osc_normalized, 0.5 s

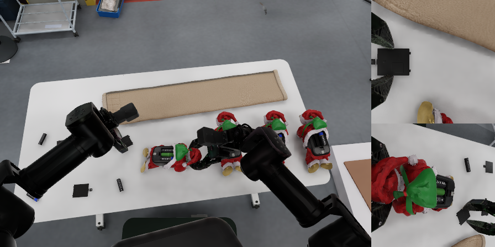R 399 -43 60, -4 64 -77, 100 7 0, 47. L 479 227 9, 8 -12 -99, -87 -49 -1, 46. Camera 152 -10 922, 41 -2 -91, -1 -100 1

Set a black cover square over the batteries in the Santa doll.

[0.000, 0.000, 0.000, 0.000, 0.000, 0.000, 0.95, -0.036, -0.043, 0.268, -0.074, 0.004, -0.277, 0.23]
